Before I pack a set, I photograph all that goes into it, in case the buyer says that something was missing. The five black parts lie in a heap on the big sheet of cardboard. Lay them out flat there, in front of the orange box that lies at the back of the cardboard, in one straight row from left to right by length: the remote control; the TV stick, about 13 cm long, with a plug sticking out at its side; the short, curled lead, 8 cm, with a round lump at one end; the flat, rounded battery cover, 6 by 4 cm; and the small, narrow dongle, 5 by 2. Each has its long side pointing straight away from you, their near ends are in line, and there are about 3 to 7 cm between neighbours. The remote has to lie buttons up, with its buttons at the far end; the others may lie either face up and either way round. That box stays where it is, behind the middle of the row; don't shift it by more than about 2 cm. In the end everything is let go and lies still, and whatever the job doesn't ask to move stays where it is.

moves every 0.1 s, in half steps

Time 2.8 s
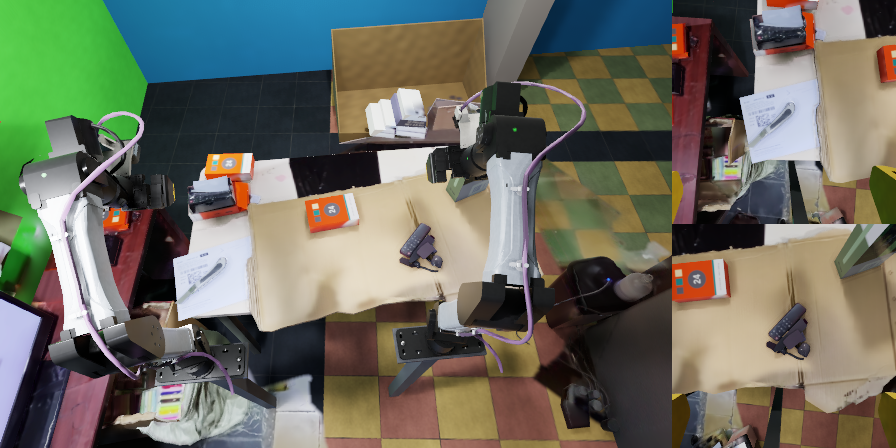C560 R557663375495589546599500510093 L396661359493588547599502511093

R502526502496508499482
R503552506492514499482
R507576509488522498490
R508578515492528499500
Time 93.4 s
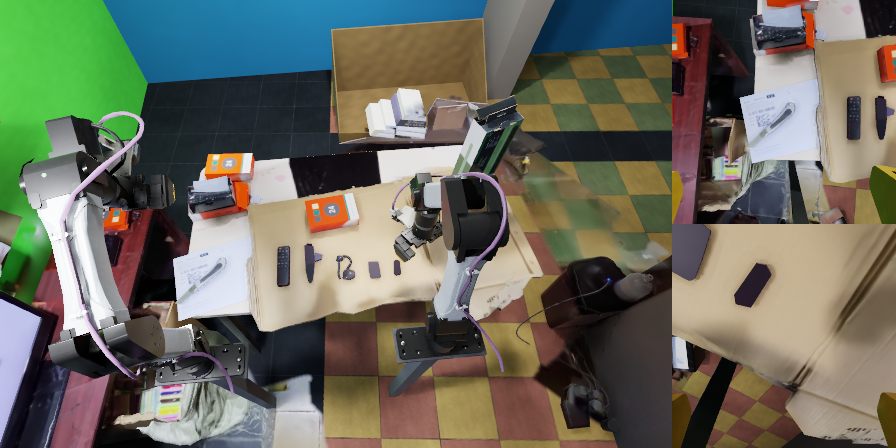C560 R551748372502600496579501561092 L396661359493588547599502511093

R504478503507508505500
R502478502507506505500
R502480502507506505500
R502478502507504505500
R502478502507504505500
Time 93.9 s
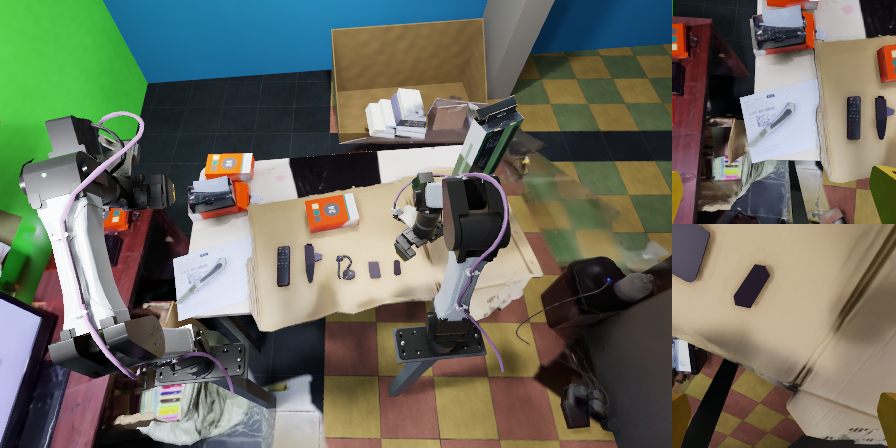C560 R551747372501600497580501559092 L396661359493588547599502511093

R500482500506504503500
R501492496
R499500494
R499504494
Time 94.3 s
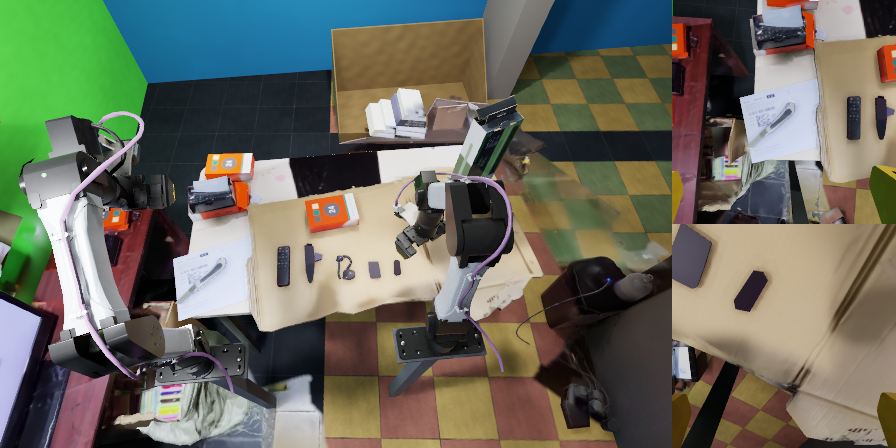C560 R551745373500600500581500558092 L396661359493588547599502511093

R501502496
R501502496
hold
hold
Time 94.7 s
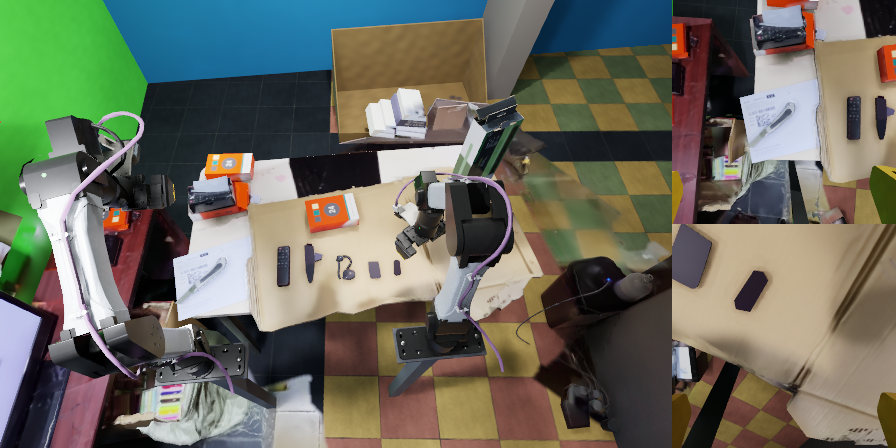C560 R551745373500600499581500558092 L396661359493588547599502511093

hold
hold
hold
hold
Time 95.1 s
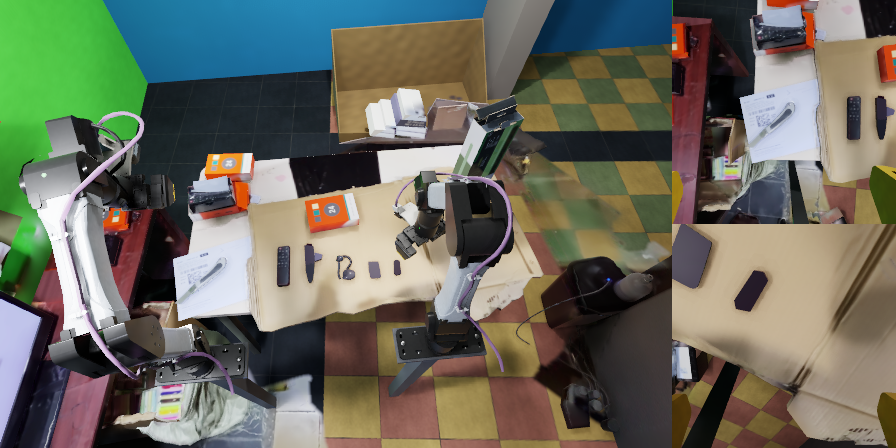C560 R551745373500600499581500558092 L396661359493588547599502511093

hold
hold
hold
hold
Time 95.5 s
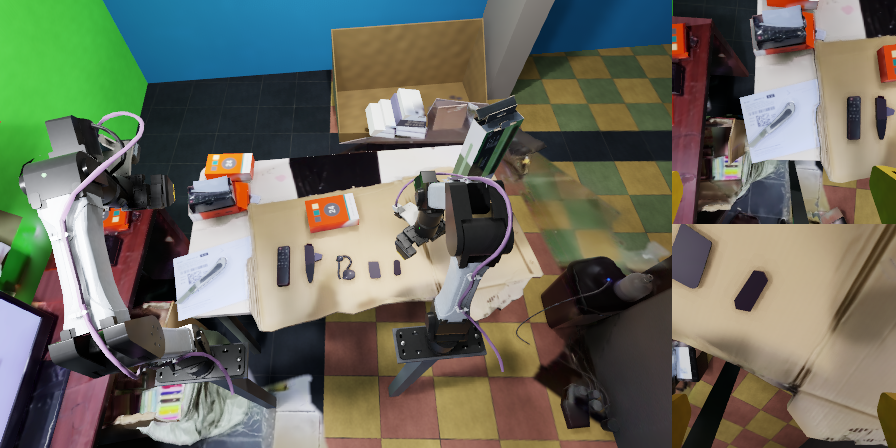C560 R551745373500600499581500558092 L396661359493588547599502511093

done
